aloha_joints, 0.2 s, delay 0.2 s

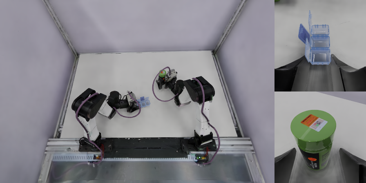R joints 16 127 42 81 -14 -2, 465 -125 38, 86 51 -7, 51 -86 0, 86. L joints -26 107 22 62 47 16, 260 46 26, 24 -93 -27, -97 -26 2, 39. Camera -169 19 955, 50 4 -87, 0 -100 -4
[-0.454, 1.864, 0.384, 1.083, 0.820, 0.280, 0.45, 0.285, 2.216, 0.730, 1.415, -0.247, -0.029, 1.00]

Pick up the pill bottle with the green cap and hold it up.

[-0.453, 1.864, 0.384, 1.083, 0.820, 0.280, 0.76, 0.285, 2.218, 0.730, 1.416, -0.247, -0.029, 0.09]
